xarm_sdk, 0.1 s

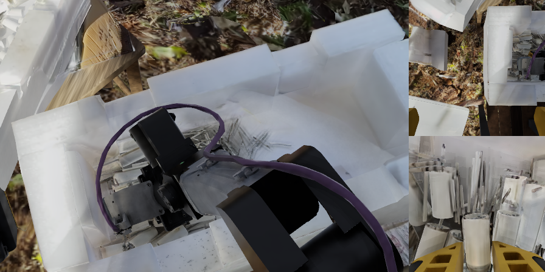R 364 -19 36, 29 24 -93, 94 11 33, 20. L 279 193 378, 47 -1 -88, 0 -100 2, 93. Camera 67 8 887, 40 -14 -91, -33 -94 0
right.set_servo_cartesian([363.6, -18.9, 35.7, 160.6, -11.1, 100.6])
right.set_gripper_position(181)
left.set_servo_cartesian([279.3, 193.4, 377.7, 178.8, -28.0, 0.8])
left.set_gripper_position(850)

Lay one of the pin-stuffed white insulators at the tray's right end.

right.set_servo_cartesian([364.9, -18.0, 56.6, 159.5, -11.4, 101.2])
right.set_gripper_position(145)
